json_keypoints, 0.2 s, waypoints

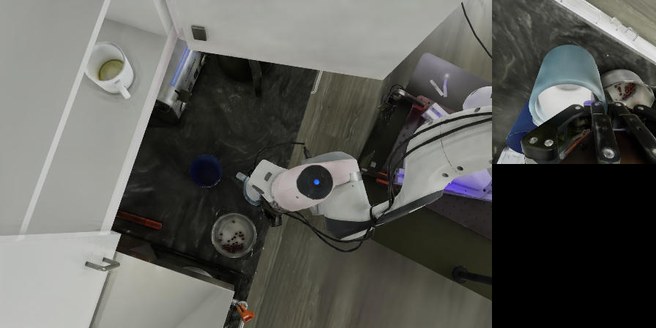R 430 373 133, 23 18 -96, -61 80 0, 7. Camera 452 444 1462, 4 -11 -99, -90 -44 1
{"arm": {"points": [402.4, 351.8, 247.9, 437.9, 362.1, 132.9, 421.3, 383.8, 133.0]}}

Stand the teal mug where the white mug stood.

{"arm": {"points": [405.9, 340.1, 249.7, 439.5, 352.3, 134.7, 427.5, 368.8, 134.7]}}
